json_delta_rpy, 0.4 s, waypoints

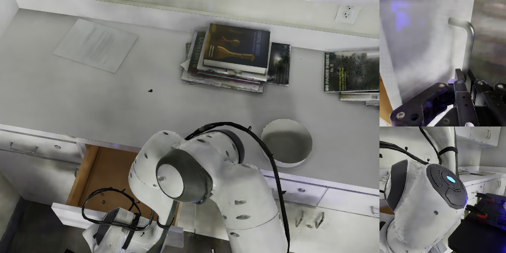R 330 419 -126, 53 11 -84, -84 22 -50, 9. Camera -140 191 1239, 54 -4 -84, -8 -100 0

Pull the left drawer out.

{"arm": {"position": {"x": -24.6, "y": 7.0, "z": -2.9}, "rotation": {"roll": 0.1, "pitch": 0.9, "yaw": -0.6}, "grip": 0.00}}
